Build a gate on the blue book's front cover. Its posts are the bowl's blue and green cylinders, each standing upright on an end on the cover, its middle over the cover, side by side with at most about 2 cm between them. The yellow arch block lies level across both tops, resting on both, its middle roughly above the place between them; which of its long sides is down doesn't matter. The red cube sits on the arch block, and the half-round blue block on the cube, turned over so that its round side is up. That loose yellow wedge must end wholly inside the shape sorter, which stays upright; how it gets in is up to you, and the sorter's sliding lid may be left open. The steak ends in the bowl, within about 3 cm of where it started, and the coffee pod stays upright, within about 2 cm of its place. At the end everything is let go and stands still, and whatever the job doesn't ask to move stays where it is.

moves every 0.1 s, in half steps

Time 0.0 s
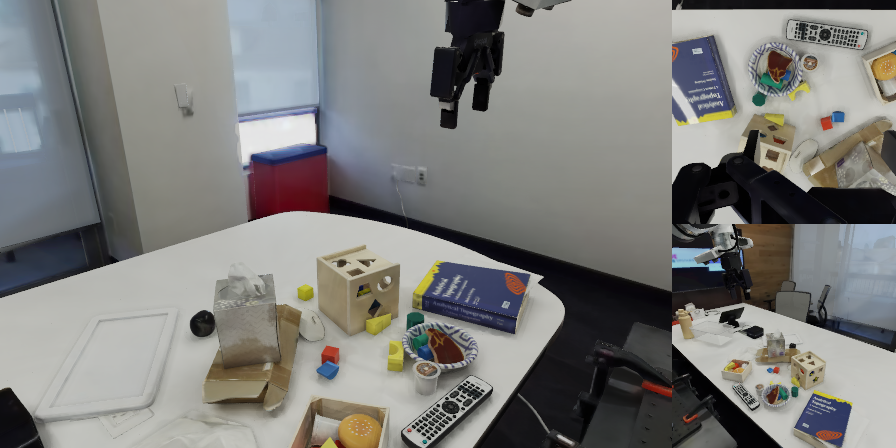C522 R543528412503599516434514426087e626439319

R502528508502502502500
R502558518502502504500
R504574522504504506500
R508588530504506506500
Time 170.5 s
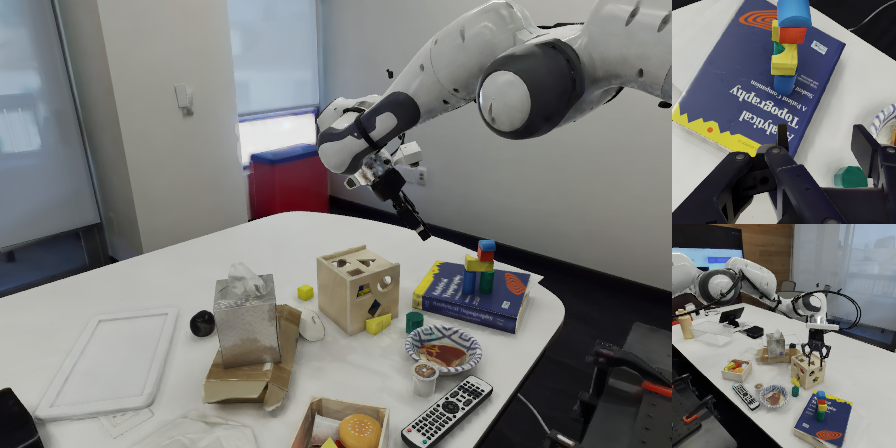C522 R548601488561579492493495400050e566512396

R414508476506508538460
R410510474506510540467
R418508472506508536476
R416508470506508536485
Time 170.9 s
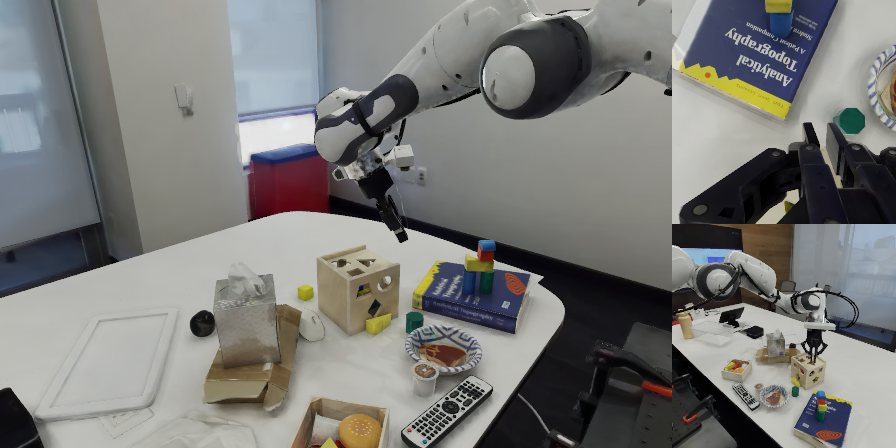C522 R535603488545589494491498400013e566507396

R412506468506508538494
R420506468504508534500
R416504466504508536500
R412506468506508538500
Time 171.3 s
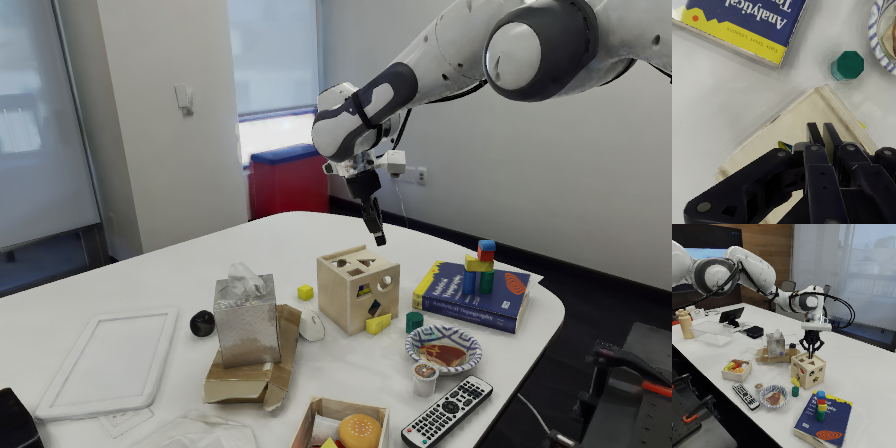C522 R521606487527596496488500401007e567503396

R420504468504508534500
R418506466504508534500
R418506466504508536500
R426504466504506532500
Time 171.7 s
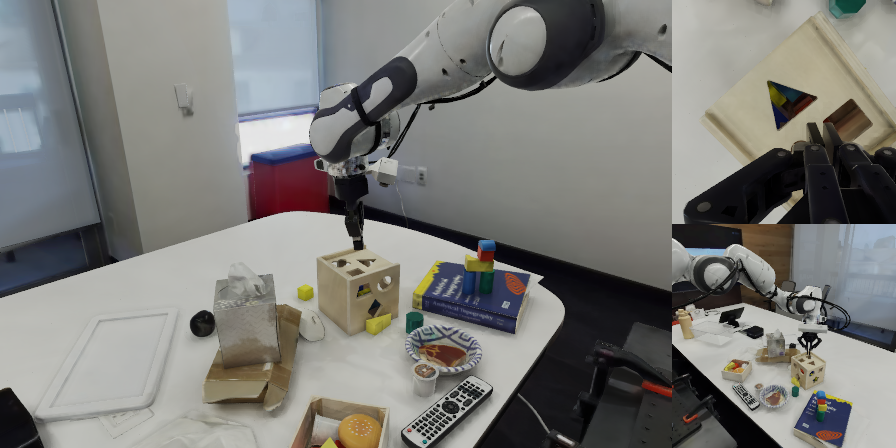C522 R509607486512599498485500401007e567501395

R446518468504504524500
R466526468502504516500
R478530470500504510500
R486532474500502508500
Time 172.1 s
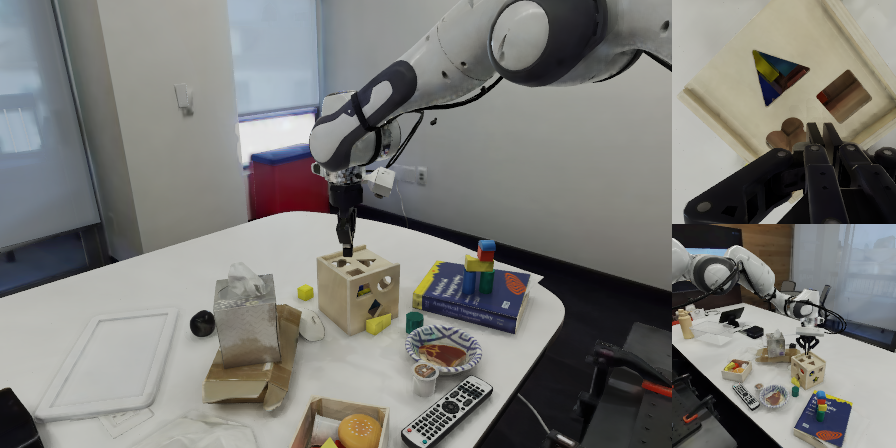C522 R503611485502600500483500402007e568500395

R490530478
R490530480
R490528482
R490526482
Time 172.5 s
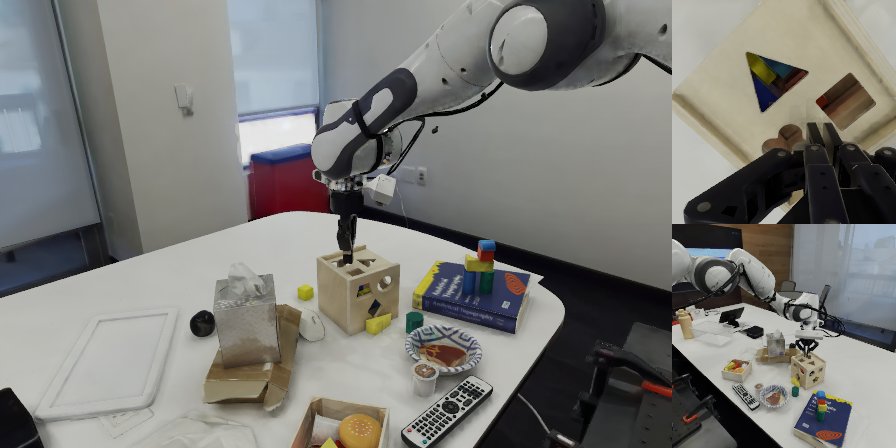C522 R503615484502600500482500402007e568502396

R490524484
R488524484
R488518486
R488514486
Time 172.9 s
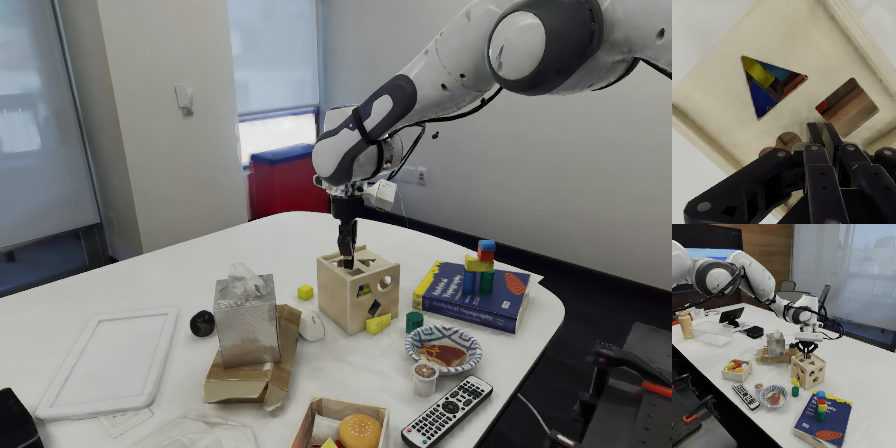C522 R503618484502600500482500402007e567503396

R486508488
R486504488
R486504488
R486504488
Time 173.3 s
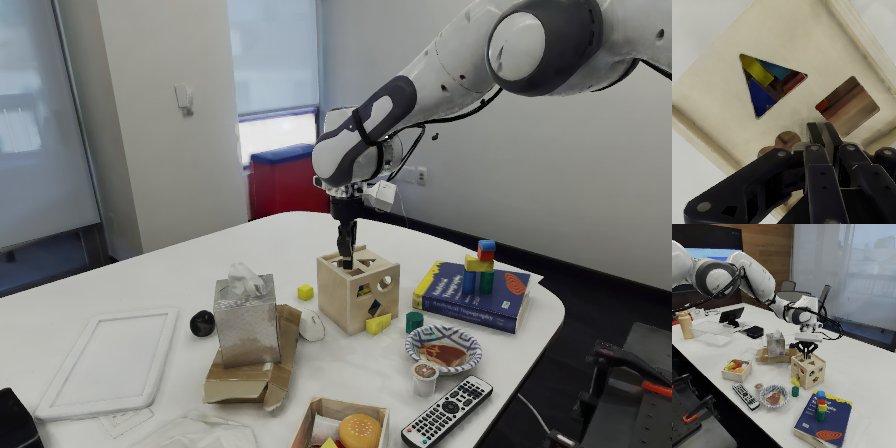C522 R503618483501600500482500402007e567503396

R490504488
R496504490
R502504492
R504502490
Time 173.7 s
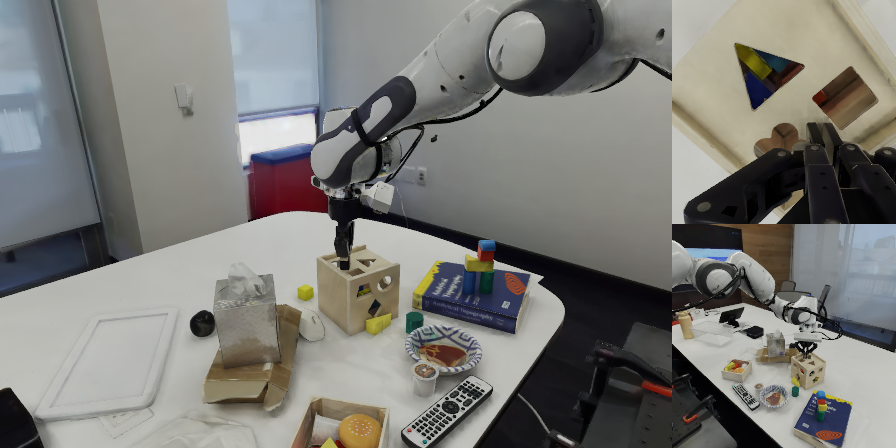C522 R501618483500600501482500402007e567503396

R504502490
R504502490
R504504490
R504504490
R504504490
R504504490
R504504490
R504504490
R504504490
R504504490
R518504500
R532504510
R546504518
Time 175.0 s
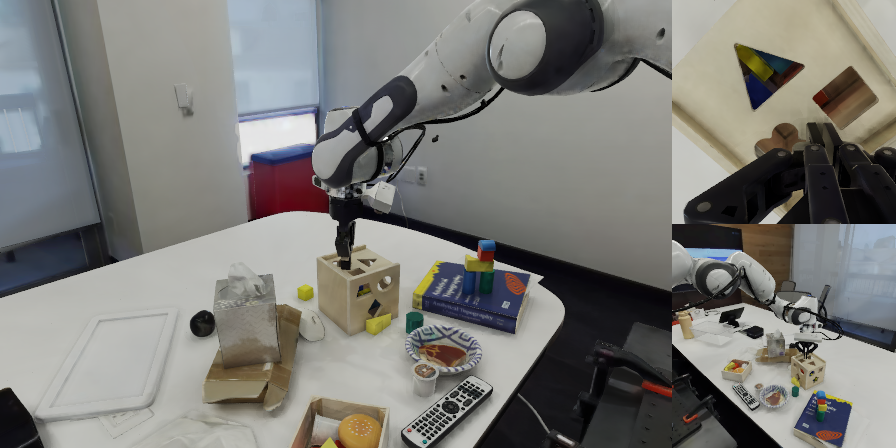C522 R502618484499600501482500402007e568503396

R556504524
R560504526
R560504526
R558504524498494498500
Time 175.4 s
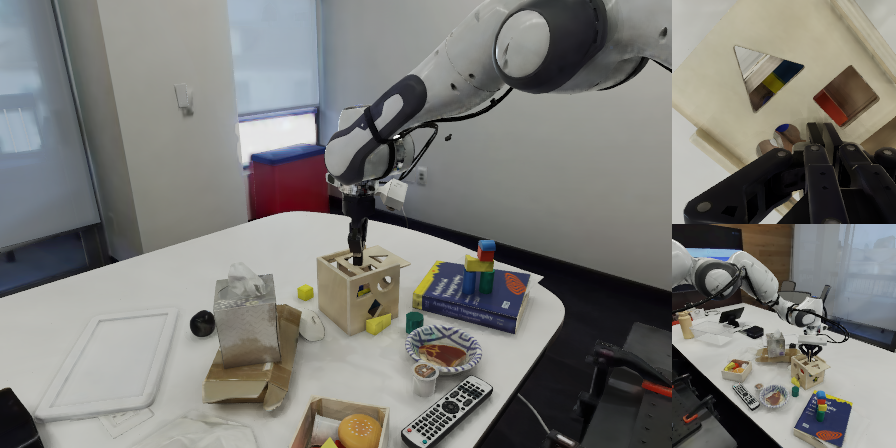C522 R510618489499600501479501402007e571503398

R558504522498494498500
R556504522498492498500
R556504522498492498500
R554506520498492498500
